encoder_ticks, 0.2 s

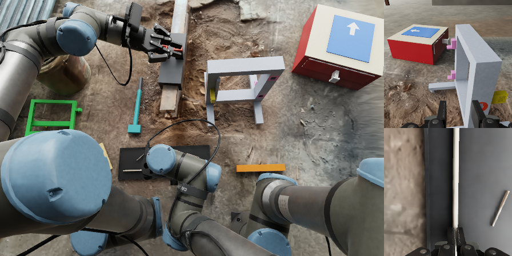R joints -15 -89 -142 -41 90 -21, 214 43 20, 0 0 -100, 99 11 0, 5. L joints -73 -105 -96 -98 29 123, 581 46 270, 1 -91 -41, -100 -1 2, 32. Camera 159 -57 831, 27 6 -96, 8 -100 -4
1877,1036,438,1582,3076,1807,5,1218,851,951,928,2384,3445,32

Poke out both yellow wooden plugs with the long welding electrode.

1878,1040,440,1578,3076,1808,0,1218,851,951,928,2384,3445,32
